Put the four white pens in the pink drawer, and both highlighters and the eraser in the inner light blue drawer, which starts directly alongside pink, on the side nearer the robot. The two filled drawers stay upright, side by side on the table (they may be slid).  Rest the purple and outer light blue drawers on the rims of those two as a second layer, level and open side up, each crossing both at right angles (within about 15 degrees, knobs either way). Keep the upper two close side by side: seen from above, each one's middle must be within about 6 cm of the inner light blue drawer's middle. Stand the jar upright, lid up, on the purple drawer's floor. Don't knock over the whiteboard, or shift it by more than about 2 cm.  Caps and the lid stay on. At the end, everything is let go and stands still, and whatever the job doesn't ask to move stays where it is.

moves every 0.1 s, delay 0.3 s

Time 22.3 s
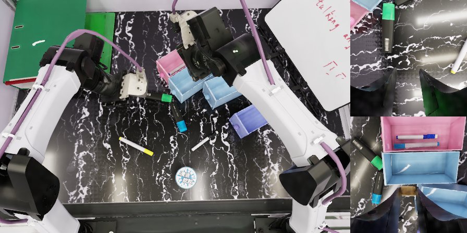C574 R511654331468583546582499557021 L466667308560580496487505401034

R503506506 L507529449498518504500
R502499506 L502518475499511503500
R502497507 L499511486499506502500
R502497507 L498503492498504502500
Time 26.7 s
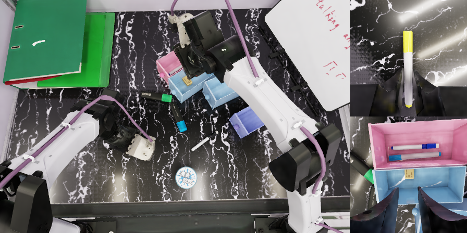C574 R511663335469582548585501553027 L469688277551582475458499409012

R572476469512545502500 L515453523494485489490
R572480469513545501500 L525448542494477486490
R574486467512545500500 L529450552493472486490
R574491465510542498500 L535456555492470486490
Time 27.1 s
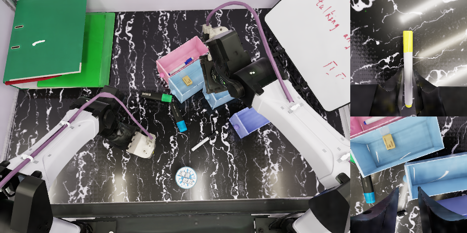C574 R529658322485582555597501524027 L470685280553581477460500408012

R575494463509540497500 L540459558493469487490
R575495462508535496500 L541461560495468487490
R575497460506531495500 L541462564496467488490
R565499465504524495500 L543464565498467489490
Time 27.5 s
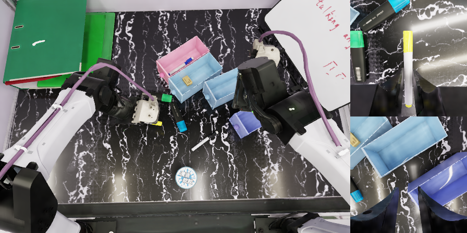C574 R549653309506576564599502488027 L477674298566575491484502401012

R553501472501518495500 L543465566498466490490
R533504484499511495500 L540470566499466493490
R520507491497507495500 L537473567500465496490
R512508495496505495500 L535478565501467498490
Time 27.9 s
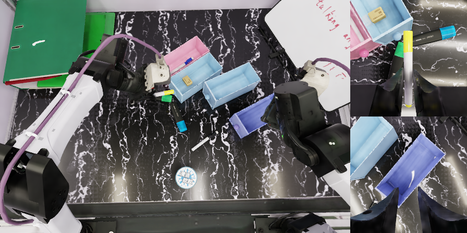C574 R569651298523571567593505463027 L487667318572569510514499401012

R511508496496505495500 L533482561502470500490
R510507496497504495500 L528486550502476501490
R509507497497504495500 L523489541503481502490
R508507497497504496500 L513492524501487502490
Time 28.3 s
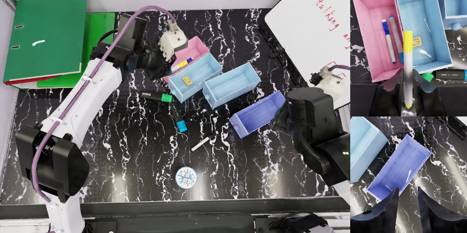C574 R573650296526570567591506459027 L498664337568567529542497409012

R506506498497503497500 L507492513501491502490
R504505499498502498500 L502490505500494502490
R502502500 L501485502502495501490
L502483502503496501490
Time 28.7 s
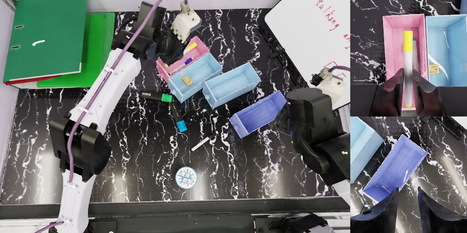C574 R575651296529570565590503457027 L506666350562567540555499416012

L502483501503497500490
L503482500503498500490
L503482500503498500490
L503482500504498500490
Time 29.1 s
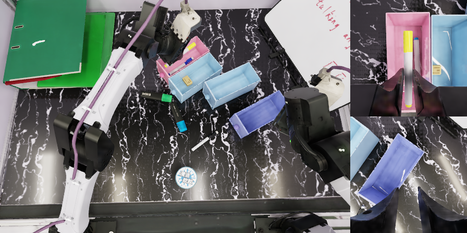C574 R576652295531570564590500456027 L505668351560569540557498418012

L503482501504499499490
L502483502504499499490
L500483502503500499490
L499484503503500499490
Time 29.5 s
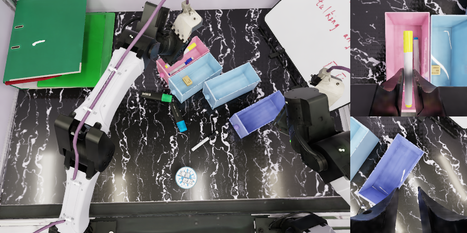C574 R576652295531570564590500456027 L506668351559570541558498419012

L500485502503500498490
L499490501
L499497499
L499504499
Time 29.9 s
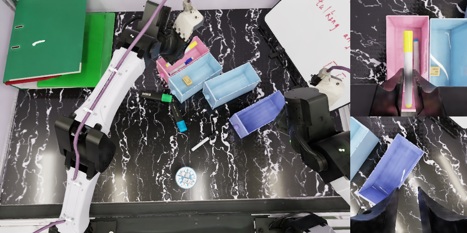C574 R576652295531570564590500456027 L506665351559569542559500419012

L499510500
L499511500
L500507501
L500507501
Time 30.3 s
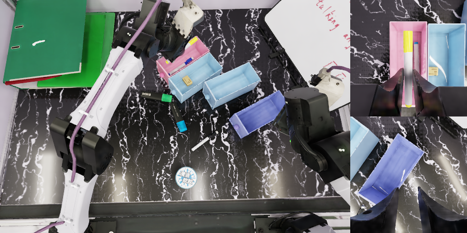C574 R576652295531570564590500456027 L506661351559567544559501419012

L500506501
L500506501
L500506500
L500506500
L501507500
L503508500498501501490
L506505504500501500490
L509501509502501499490
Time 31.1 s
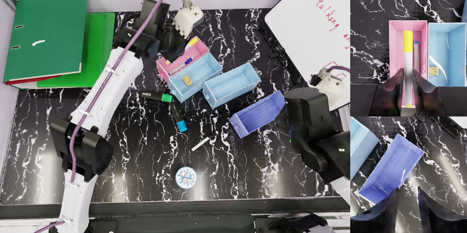C574 R576652295531570564590500456027 L506662351559567544559501419012

L508503509503501499490
L507505508504501498490
L504523502501501499490
L502542498499501501490
L501539495498501501490
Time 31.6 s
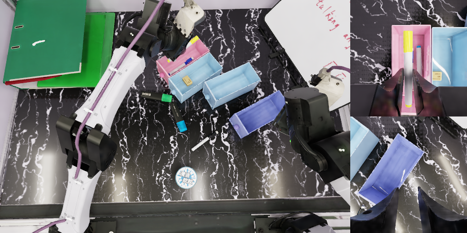C574 R576652295531570564590500456027 L507663354560566545559502419012

L502524497500501500490
L505502503503501498514
L505493504504501498507
L505491503503501498506
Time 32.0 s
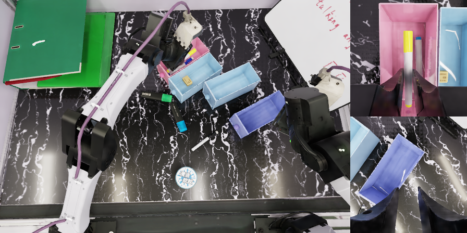C574 R575652296531570564590501456027 L506679351558570541559499419012

L504492501
L503494499
L503494499
L503494499
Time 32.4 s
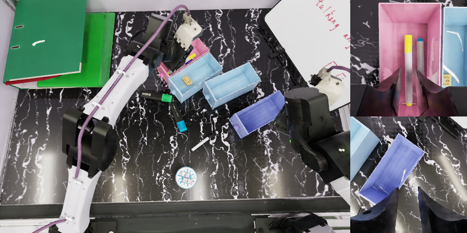C574 R575652296531570564590501456027 L507679353559569542559500419019

L500488494499500501500
L498482490496500502500
L500464494499500500500
L503444500503500498500
L506438501506500495500
L506440496506499494500
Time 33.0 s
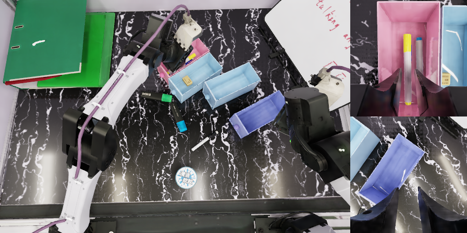C574 R575652296531570564590501456027 L507679352559570541559499419019

L506450481504498496500
L507453470504497496500
L512463449502498498514
L517469438503497499514
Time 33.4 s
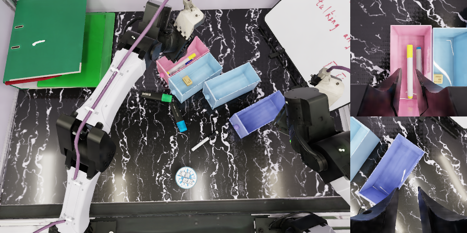C574 R575652296531570564590501456027 L508665354561565546559501419019

L519483430502496502511
L519495428502495503500
L518508430500494505500
L515517433499493506500
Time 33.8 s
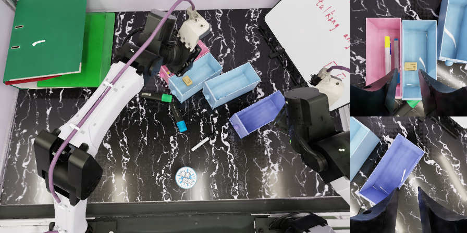C574 R575652296531570564590501456027 L513657332562566542558498419032

L513524436498493508500
L512529437498493509500
L511534440497495511500
L511538444496496512500
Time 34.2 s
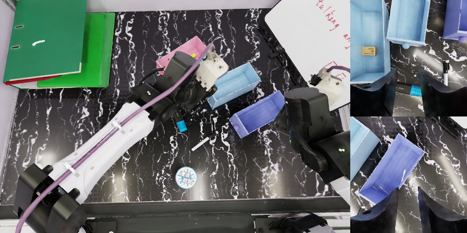C574 R575652296531570564590501456027 L520661309559571539557497418032

L507533464497496511500
L502529482498496510500
L496522498499495508500
L492520504500495507500
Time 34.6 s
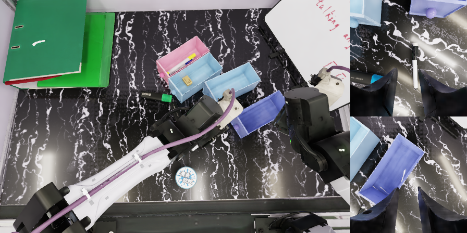C574 R575652296531570564590501456027 L526672287553579532555497417032

L492514506501495506500
L492510505501496505500
L493509505501496505500
L493509505501497505500
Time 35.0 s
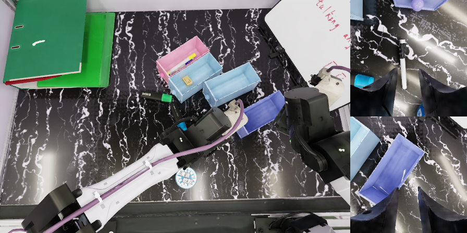C574 R575652296531570564590501456027 L528676283550581531556497417032

L493509504501497505500
L495508503500498504500
L496504501
hold
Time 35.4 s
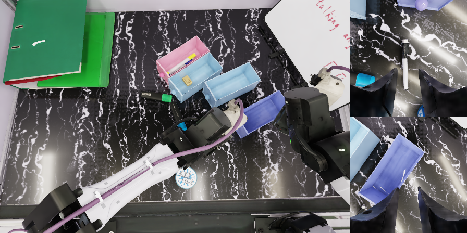C574 R575652296531570564590501456027 L527677284548581532557499418032

L500498500
L501497501
L502497501
L502497501
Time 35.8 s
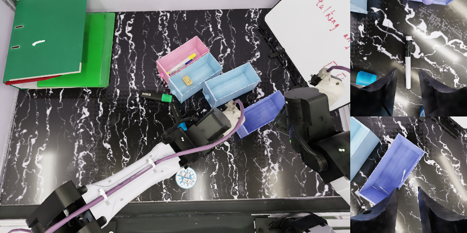C574 R575652296531570564590501456027 L526679284545583533559500419032

L502497501
L502498501
L502498501
L501498500
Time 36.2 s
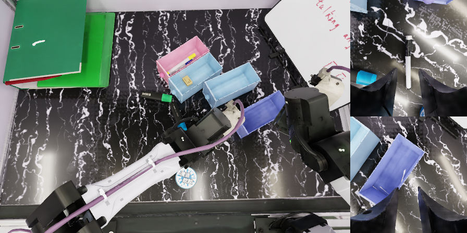C574 R575652296531570564590501456027 L526679284545583533559501419032

hold
hold
hold
L501507501501500498500
L503514502502501497500
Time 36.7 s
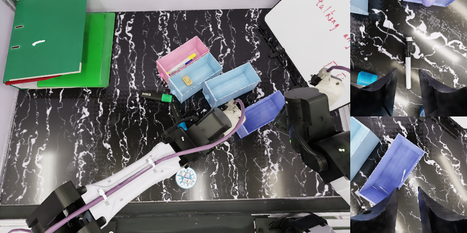C574 R575652296531570564590501456027 L526679284545583533559501419032

L501524500501501498500
L498533498
L498532497499501501500
L498527497
L500516498
L500509499
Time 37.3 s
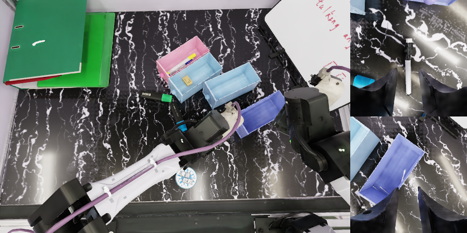C574 R575652296531570564590501456027 L526684284546582534559501419032

L500507499
L499507498
L498507497
L499505498
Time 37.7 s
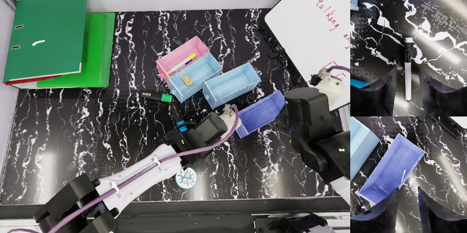C574 R575652296531570564590501456027 L526687284546582534559501419032

L500503499500501501468
L500502499500501501468
L500502499499501501479
L499502499499501501493
